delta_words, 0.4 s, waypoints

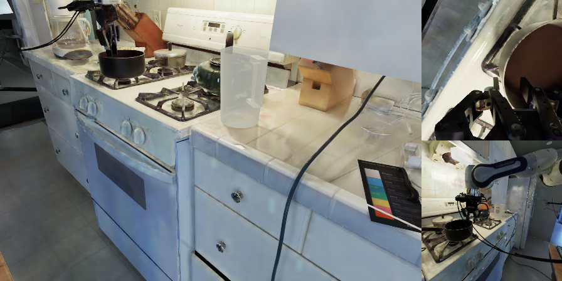R -373 233 1112, 0 100 1, 17 -1 99, 38. Camera 362, 1 48 88, 100 -2 0

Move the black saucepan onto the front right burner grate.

R left 2 down 52 near 8 tipaway 1 open 1
